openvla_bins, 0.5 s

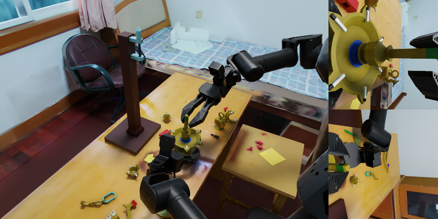R 87 45 891, -64 73 -26, -71 -42 56, 31. L 92 151 995, 45 -23 86, 88 27 -39, 91. Camera 760, 0 -79 -61

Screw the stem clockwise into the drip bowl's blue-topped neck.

128 128 127 127 70 84 51 128 128 128 128 128 128 119
